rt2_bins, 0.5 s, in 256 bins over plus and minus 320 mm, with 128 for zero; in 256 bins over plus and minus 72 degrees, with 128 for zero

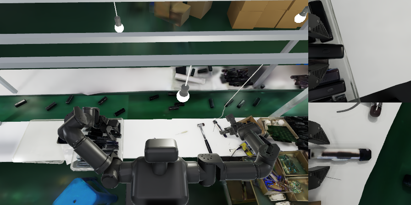R 380 -563 22, 31 15 -94, 44 -90 0, 47. L 344 323 79, -7 -27 -96, -97 25 0, 53. Camera -140 30 1341, 52 -1 -85, -2 -100 0

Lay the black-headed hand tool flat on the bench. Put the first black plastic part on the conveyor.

0 128 128 128 128 128 128 232 128 128 127 128 128 128 220
